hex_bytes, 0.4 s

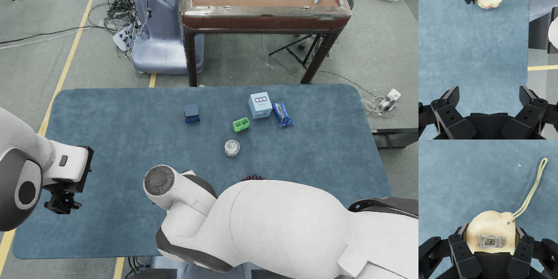R -109 809 123, 0 100 0, 48 0 -88, 61. L -325 575 127, -1 100 -5, -2 -5 -100, 85. Camera 871, 0 91 41, 100 0 0

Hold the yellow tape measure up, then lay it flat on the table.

8B77B239F7587CB995C1C8777B980483487B79C003
